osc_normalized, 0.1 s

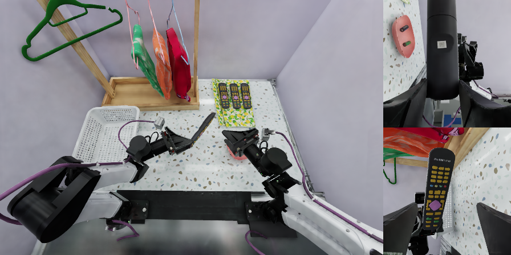R 273 -122 173, 87 48 -14, 0 -29 -96, 83. L 245 37 171, 47 -88 -3, -5 -5 100, 47. Camera 29 26 703, 47 0 -88, 1 -100 0

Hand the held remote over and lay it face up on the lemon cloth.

[-0.002, 0.056, 0.000, 0.083, 0.013, -0.037, -0.97, 0.001, 0.003, -0.004, 0.001, -0.006, 0.000, 0.99]
